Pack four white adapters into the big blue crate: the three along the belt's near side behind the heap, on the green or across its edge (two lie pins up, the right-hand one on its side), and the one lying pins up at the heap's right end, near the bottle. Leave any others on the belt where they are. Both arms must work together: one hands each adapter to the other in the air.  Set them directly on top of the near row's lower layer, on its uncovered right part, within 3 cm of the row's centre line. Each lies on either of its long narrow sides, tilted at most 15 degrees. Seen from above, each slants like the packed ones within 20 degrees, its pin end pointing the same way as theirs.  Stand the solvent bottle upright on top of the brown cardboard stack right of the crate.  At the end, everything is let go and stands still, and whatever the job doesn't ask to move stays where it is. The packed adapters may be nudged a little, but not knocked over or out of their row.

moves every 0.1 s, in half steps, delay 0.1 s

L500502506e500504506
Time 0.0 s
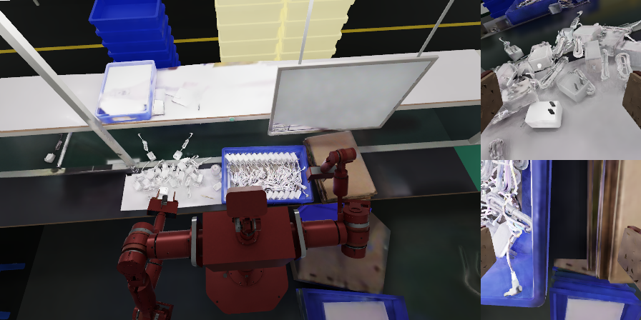C562 R597818387498600505600502509074e620799341 L394819371495537593596528494074e396795233

R498496504 L494508522498498500500e496518524
R498496504 L493512544496498500500e492534550
L493514564492500499500e487548575
L500514580490504499500e483554599
L509508593488508501500e479552619
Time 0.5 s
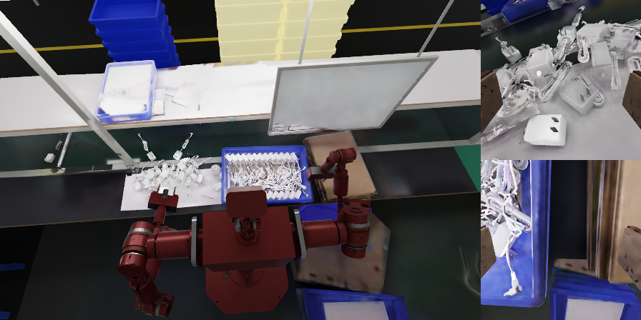C562 R597818387498600505600502509074e620799341 L393822384495542591595530491074e393802248

L521502602486514503500e478546635
L534490605486522505500e477536647
L545478600485528507500e475522651
L552466590485532507500e475506651
L554454578487536509500e477492645
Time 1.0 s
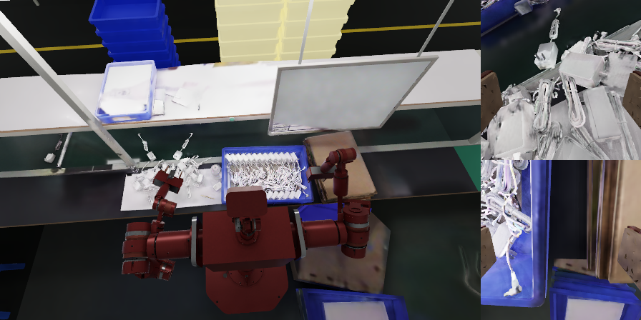C562 R597818387498600505600502509074e620799341 L403819409511555583588534466074e387810283

L553446564489538511500e478480635
L549446550491536511500e481474617
L540450535493530512500e485472595
L528460522495522510500e489476569
L517476511498514504500e493484540
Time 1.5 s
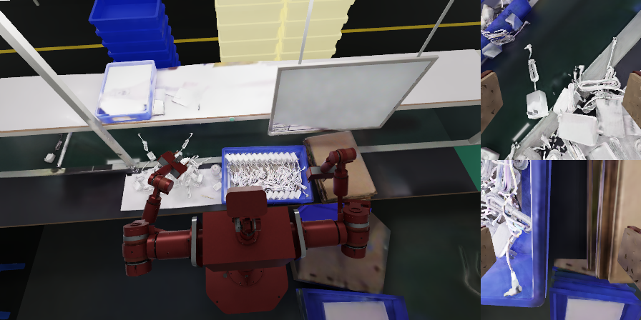C562 R597818387498600505600502509074e620799341 L414807420527563573568540439074e382806310

L508492505e499494514
hold
hold
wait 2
L518508501494504500500e505496514
L564526503482518501500e513484545
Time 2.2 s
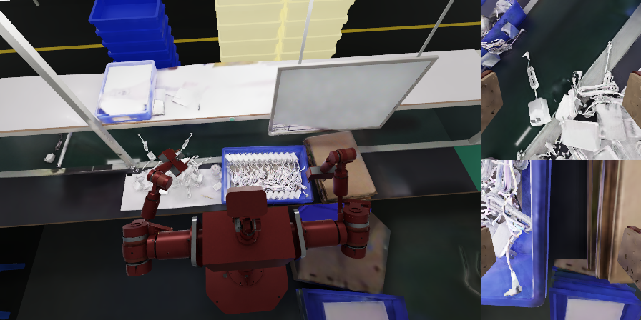C562 R597818387498600505600502509074e620799341 L416807420529565570566539436074e383802318

L616544500470534504500e524468580
L641546488459544509500e534450605
L636538472453550515500e540432617
L611522460455548519500e540420613
L575504457460542521500e539418595
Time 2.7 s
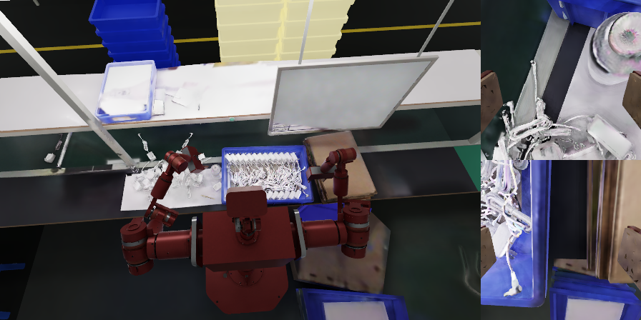C562 R597818387498600505600502509074e620799341 L448819415540588526532513406074e389791338

L543492465468532520500e533428573
L522488480481518513500e521452544
L509494493494506504500e507482517
L502498498
hold
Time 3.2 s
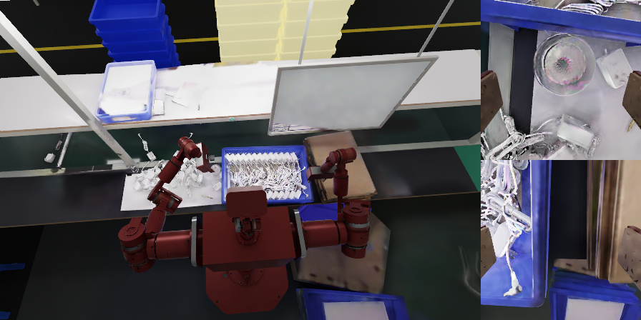C562 R597818387498600505600502509074e620799341 L454818410534594506516500401074e395779351

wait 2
L508508501499500512500
L516516501496500524500
L520514501496500524500
L514518503499500512500
L508524503
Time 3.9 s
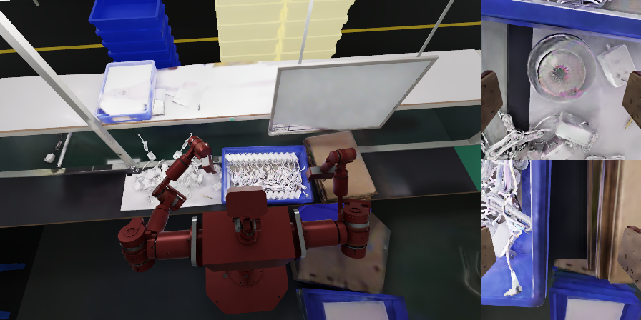C562 R597818387498600505600502509074e620799341 L457821410521598504516500401074e401776354

L506528500
L506528500
L506528500
L506528500
L506528500
